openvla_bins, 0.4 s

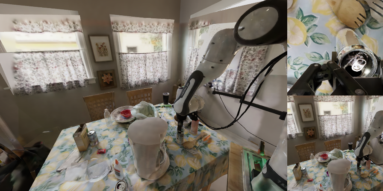R 284 269 753, 6 93 36, -44 35 -83, 57. Camera 663, -7 -93 -36

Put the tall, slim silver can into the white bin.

123 72 107 128 128 128 164
